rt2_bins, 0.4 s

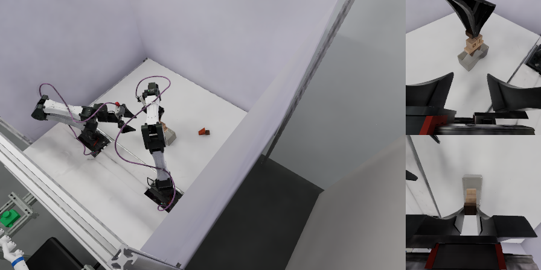R 273 -12 175, -1 33 -95, 100 1 -1, 29. L 180 89 156, 65 -71 -26, -73 -68 1, 90. Camera -210 -711 1301, 42 31 -85, 59 -81 0

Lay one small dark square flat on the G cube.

0 129 127 123 128 128 128 190 128 128 128 128 128 128 0
